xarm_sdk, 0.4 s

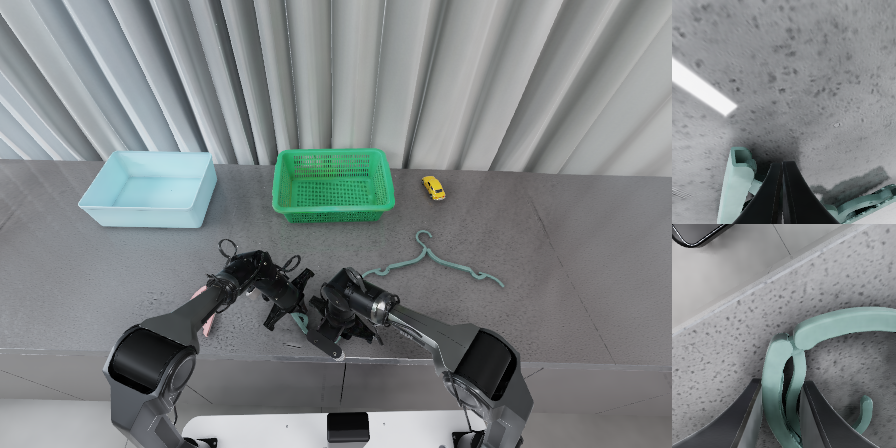R 248 -12 13, 2 1 -100, 55 83 2, 21. L 301 81 17, -4 -42 -90, 77 -58 24, 0. Camera -47 16 788, 63 -3 -78, -2 -100 2
right.set_servo_cartesian([247.8, -12.3, 13.0, 178.6, 0.7, 146.5])
right.set_gripper_position(184)
left.set_servo_cartesian([300.7, 80.7, 17.0, 165.0, 20.6, 47.6])
left.set_gripper_position(0)

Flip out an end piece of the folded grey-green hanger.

right.set_servo_cartesian([262.3, -46.3, 17.5, 179.0, 1.2, 130.0])
right.set_gripper_position(0)
left.set_servo_cartesian([261.5, 97.5, 13.2, 172.0, 30.1, 73.5])
